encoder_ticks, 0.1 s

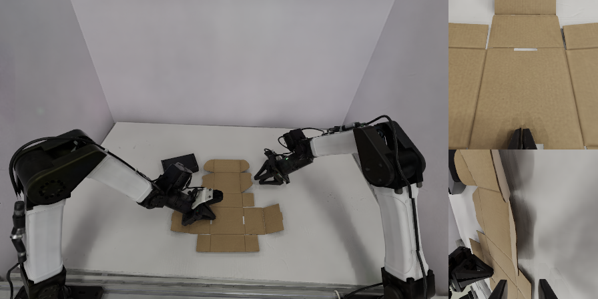R joints 20 127 84 -25 -47 28, 397 -123 39, -2 77 -64, 1 -64 -77, 26. L joints -43 114 50 14 32 32, 253 43 15, 3 -76 -65, -100 -4 0, 0. Camera -172 1 675, 75 1 -66, 2 -100 1
2279,3497,3001,1760,1517,2371,26,1561,3346,2616,2212,2417,2415,0

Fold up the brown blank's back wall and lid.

2289,3505,2979,1793,1522,2385,26,1561,3350,2617,2205,2415,2416,0
